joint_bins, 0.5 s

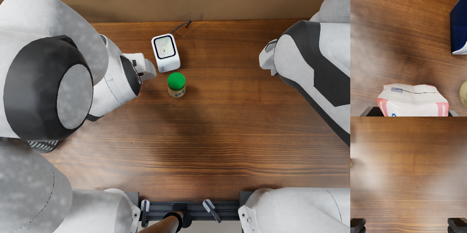R joints -1 -37 -1 -158 1 120 44, 335 -257 339, 0 2 -100, -2 -100 -2, 78. L joints -4 13 -8 -153 -38 173 60, 419 195 110, 12 -14 -98, 20 -97 16, 47. Camera 26 26 902, 32 2 -95, 0 -100 -2

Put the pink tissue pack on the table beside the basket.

128 128 128 128 128 128 128 255 152 160 104 143 118 147 152 142
